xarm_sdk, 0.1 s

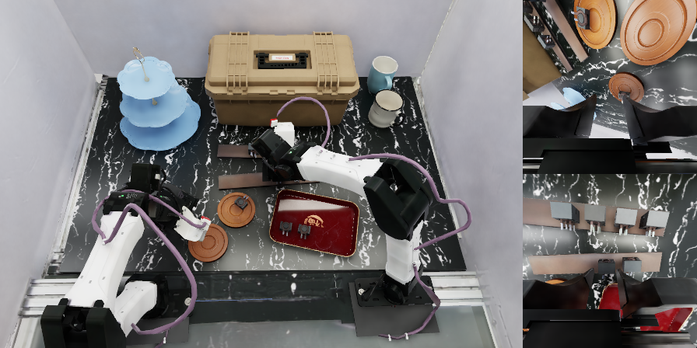R 341 -28 52, 57 1 -82, 1 -100 0, 46. L 227 244 103, 30 -41 -86, -76 44 -48, 54. Camera -164 50 946, 49 -3 -87, -5 -100 0
right.set_servo_cartesian([340.6, -28.5, 51.7, -179.9, -35.0, 0.6])
right.set_gripper_position(436)
left.set_servo_cartesian([226.8, 244.1, 103.2, -151.1, -10.4, -125.8])
left.set_gripper_position(505)

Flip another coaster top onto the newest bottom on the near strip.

right.set_servo_cartesian([342.4, -29.5, 75.8, -179.7, -36.8, 1.0])
right.set_gripper_position(437)
left.set_servo_cartesian([232.9, 256.6, 101.5, -157.0, -10.3, -121.9])
left.set_gripper_position(511)
